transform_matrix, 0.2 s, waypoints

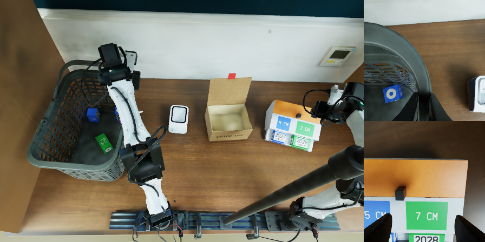R 396 -400 215, 55 -15 -82, -26 -97 0, 60. L 458 379 315, 67 -5 -74, -7 -100 0, 11. Camera -119 211 940, 54 -3 -84, 0 -100 4
right matrix: 0.792 -0.261 0.552 0.396 -0.216 -0.965 -0.147 -0.400 0.571 -0.003 -0.821 0.215; gripper: 0.060
left matrix: 0.740 -0.073 0.668 0.458 -0.054 -0.997 -0.049 0.379 0.670 0.001 -0.742 0.315; gripper: 0.011

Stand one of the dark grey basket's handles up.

right matrix: 0.792 -0.261 0.552 0.396 -0.216 -0.965 -0.147 -0.400 0.571 -0.003 -0.821 0.216
left matrix: 0.726 -0.074 0.683 0.456 -0.053 -0.997 -0.051 0.378 0.685 0.000 -0.728 0.323; gripper: 0.006
